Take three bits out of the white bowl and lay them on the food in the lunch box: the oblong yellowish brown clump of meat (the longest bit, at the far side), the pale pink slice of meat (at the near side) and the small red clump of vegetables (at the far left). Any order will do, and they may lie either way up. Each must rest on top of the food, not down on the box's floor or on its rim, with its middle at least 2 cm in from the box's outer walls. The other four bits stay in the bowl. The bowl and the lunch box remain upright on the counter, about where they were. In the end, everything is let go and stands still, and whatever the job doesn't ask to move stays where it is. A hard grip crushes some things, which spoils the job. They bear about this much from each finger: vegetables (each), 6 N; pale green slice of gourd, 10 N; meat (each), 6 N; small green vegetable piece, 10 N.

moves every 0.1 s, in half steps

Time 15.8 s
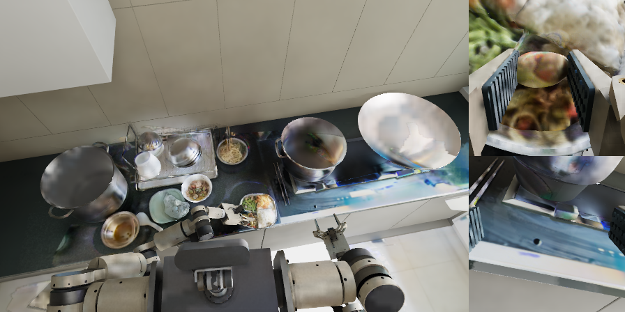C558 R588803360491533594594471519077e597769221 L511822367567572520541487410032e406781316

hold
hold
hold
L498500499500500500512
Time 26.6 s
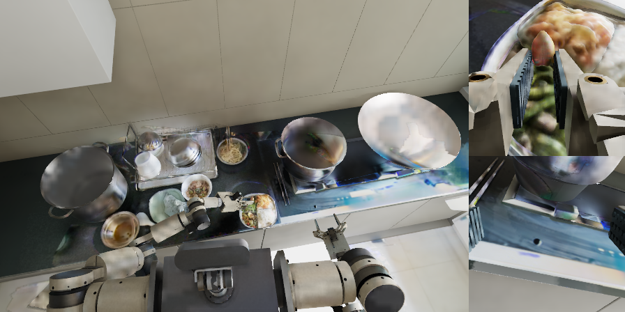C558 R588803360491533594594471519077e597769221 L511819385574561529547484413014e402778321

L507522499
L503510499
hold
hold
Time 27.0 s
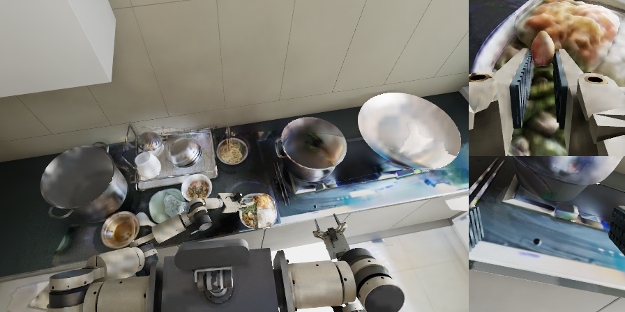C558 R588803360491533594594471519077e597769221 L511821385574561529547484413014e403778321

hold
L500498500500500500506
L500500500500500500506
L495480497500500500505
L488460496
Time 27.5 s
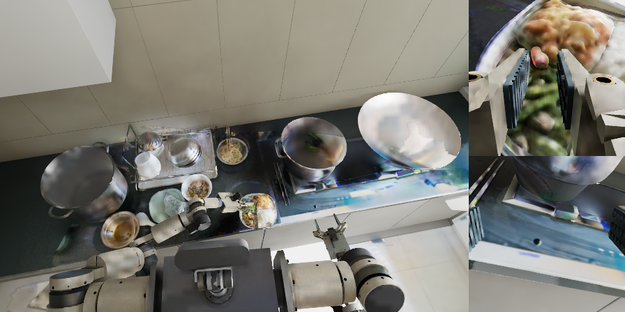C558 R588803360491533594594471519077e597769221 L510818385574561528547484413018e402778321

L461446502
L429440506498498504500e458508507
L402466514488488519509e474492516
L390490521479478532509
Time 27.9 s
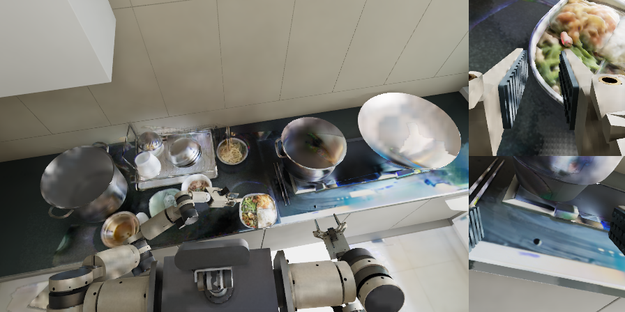C558 R588803360491533594594471519077e597769221 L493810386564571528554483418024e396776325

L394494521474472536505
L399496520472470540500
L404494520472470542500
L405494518472470542500
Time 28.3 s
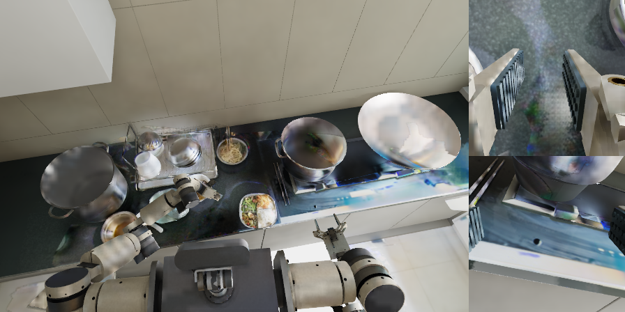C558 R588803360491533594594471519077e597769221 L469811390531593520576488437026e400761334

L400496518473472542500
L397494521474472541500e526384536
L411498519480478530500e516402526
L424506517486486522500
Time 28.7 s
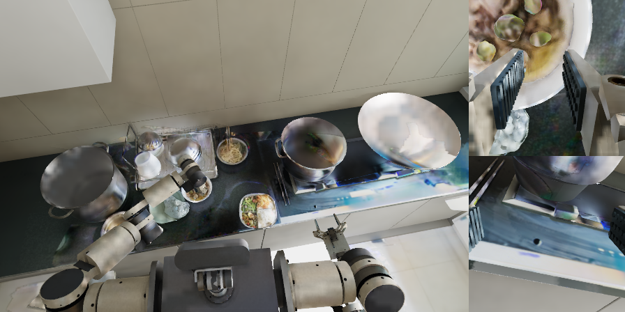C558 R588803360491533594594471519077e597769221 L448812394502600505588500453026e405742340

L452514509494492512500
L472516506
L488510501
hold
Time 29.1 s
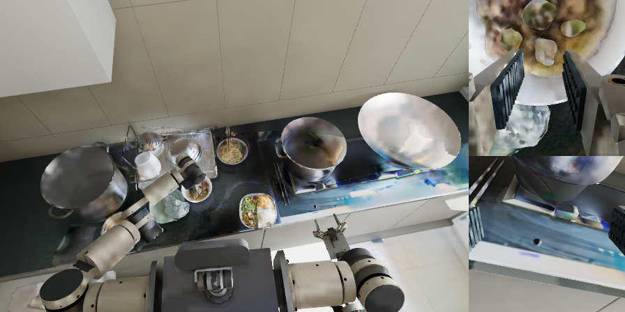C558 R588803360491533594594471519077e597769221 L443814395499600504589503455026e405740341

hold
hold
L497522496497502496500
L497544494497506494500
L496548495498506495500
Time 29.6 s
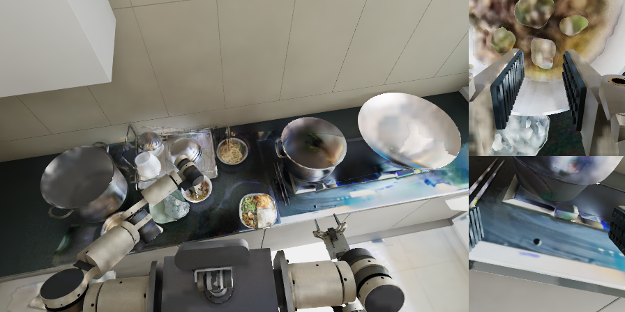C558 R588803360491533594594471519077e597769221 L442820394502600503588499453026e403743341

L498546499
L498534499
L499522497
L501512498
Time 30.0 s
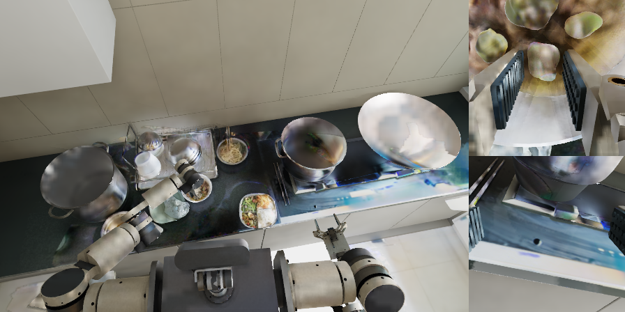C558 R588803360491533594594471519077e597769221 L442826394503600503588499452026e402746340

Le498492504
Le498490504
hold
hold
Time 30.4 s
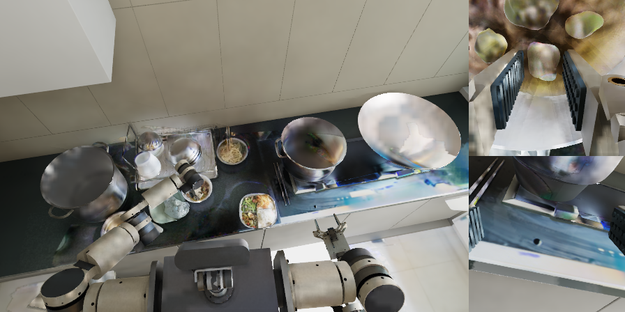C558 R588803360491533594594471519077e597769221 L442827394503600503588499452026e402746340

hold
L500502500
L500504500
hold
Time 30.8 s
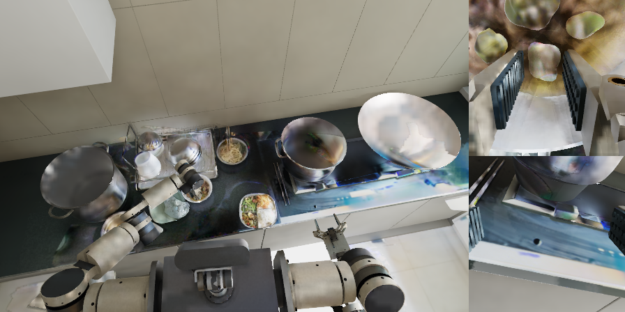C558 R588803360491533594594471519077e597769221 L442827394503600503588499452026e402746340

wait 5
L499502502498500499491
L499502502498500499491
L500498500500500500493
hold
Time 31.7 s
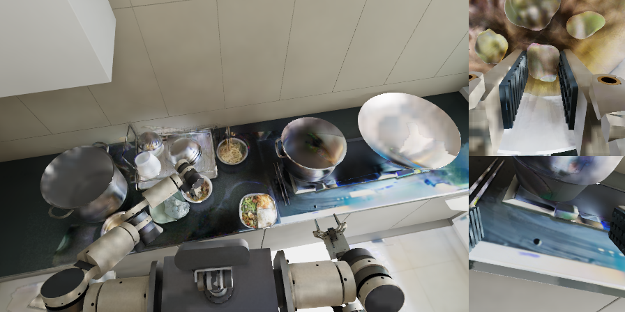C558 R588803360491533594594471519077e597769221 L442827394503600502588498452021e403745340

L500486500
L500472500
L504452500
L507438499
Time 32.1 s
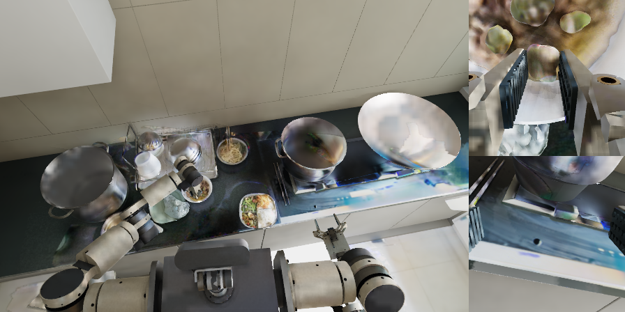C558 R588803360491533594594471519077e597769221 L443820393503600502588498452021e402743341

L509448500
L509460500
L506480501
L502496501
